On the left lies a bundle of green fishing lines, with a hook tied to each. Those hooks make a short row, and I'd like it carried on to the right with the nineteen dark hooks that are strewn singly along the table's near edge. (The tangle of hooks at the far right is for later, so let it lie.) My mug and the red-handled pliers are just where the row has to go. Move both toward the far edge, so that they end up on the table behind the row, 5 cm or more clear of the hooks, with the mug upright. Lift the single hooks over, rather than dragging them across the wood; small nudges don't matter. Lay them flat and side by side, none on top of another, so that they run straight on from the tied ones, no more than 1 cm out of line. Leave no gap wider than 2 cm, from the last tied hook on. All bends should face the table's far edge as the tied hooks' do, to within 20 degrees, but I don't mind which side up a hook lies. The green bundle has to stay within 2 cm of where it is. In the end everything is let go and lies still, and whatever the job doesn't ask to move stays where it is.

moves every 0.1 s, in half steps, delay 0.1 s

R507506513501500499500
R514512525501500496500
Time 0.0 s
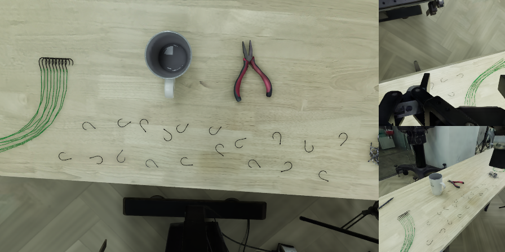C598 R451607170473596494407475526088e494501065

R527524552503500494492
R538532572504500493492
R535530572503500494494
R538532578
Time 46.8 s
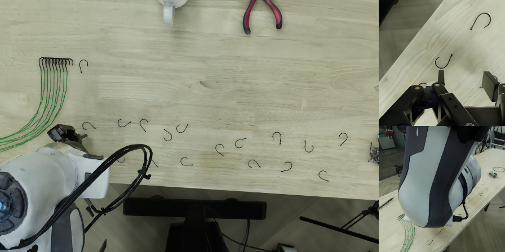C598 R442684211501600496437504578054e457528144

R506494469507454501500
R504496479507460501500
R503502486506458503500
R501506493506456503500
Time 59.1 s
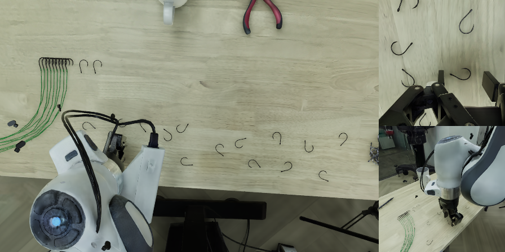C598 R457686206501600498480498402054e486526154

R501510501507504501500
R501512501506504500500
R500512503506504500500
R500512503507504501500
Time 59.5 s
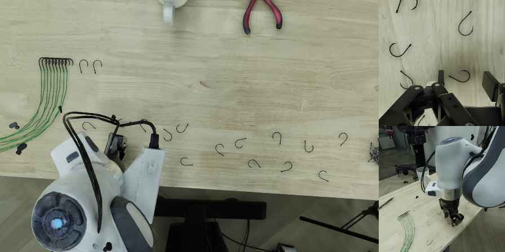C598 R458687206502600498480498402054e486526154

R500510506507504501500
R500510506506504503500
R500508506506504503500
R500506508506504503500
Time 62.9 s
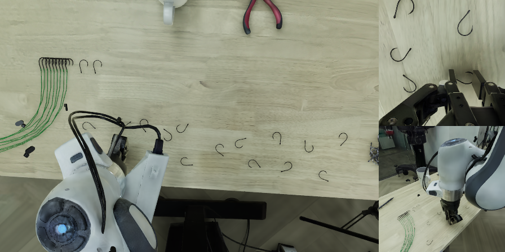C598 R458687207500600501467501406028e484526153

R499472516499554499490
R497474523497554500490
R497480528496554499490
R499484535494556497490
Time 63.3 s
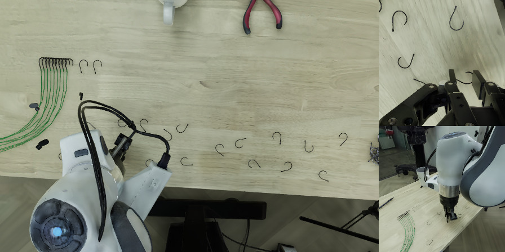C598 R457683210500600502443502418028e483524152

R496488547494556497490
R492492554496556499490
R490496558494554500490
R492502559494554500490
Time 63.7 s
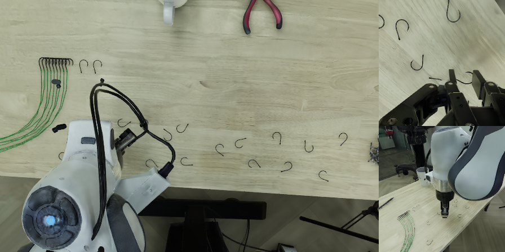C598 R457680216500600503422502437028e481524151

R490510561493554499490
R489516562493554499490
R486520562493556501490
R485522564493556501490
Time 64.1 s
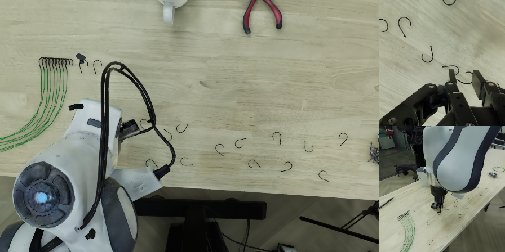C598 R456678224501600503408502461028e479526152

R486522565493554501490
R486522565493554501490
R485522564493554501490
R485524561493554501490
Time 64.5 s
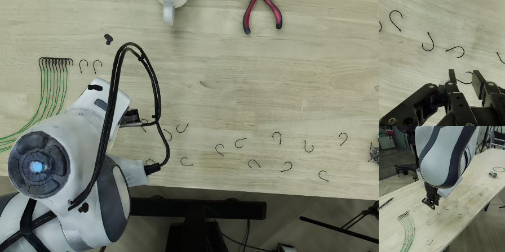C598 R456678233501600503401501488028e476529154

R483524559493554501490
R485524558493554501490
R485524555493554501490
R485524552493554501490
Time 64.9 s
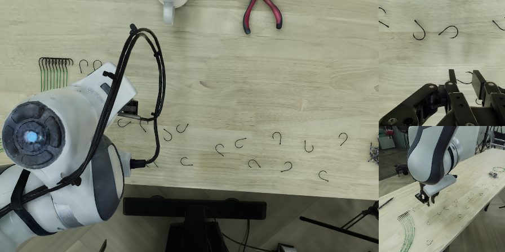C598 R455678241501600502401500516028e473533156

R485524550493554501490
R485526547493554501490
R483526542493554501490
R483528540493554501490
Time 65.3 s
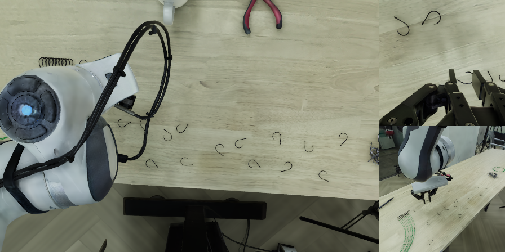C598 R454678248501600502409500542028e470537158

R483528537493554501490
R484530535492554503490
R484532533492554503490
R486532528493554501490
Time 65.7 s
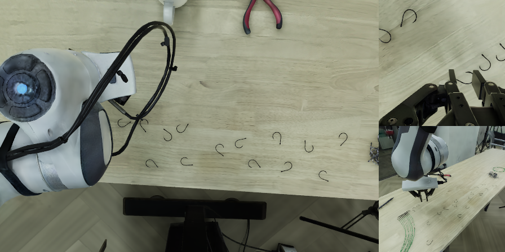C598 R454679253501600502425500566028e467541159

R484536521494554503490
R483538514494554503490
R484538507493554504490
R486538503492552503490
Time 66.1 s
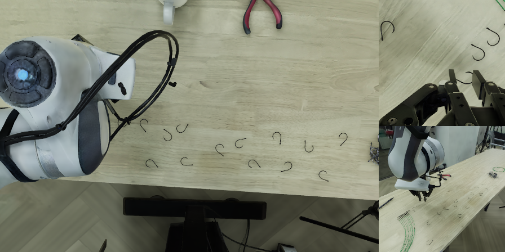C598 R454681256501600502446499584028e465545160

R487534501492552503490
R486532500492552503490
R486530500494554503490
R484530499494556503490
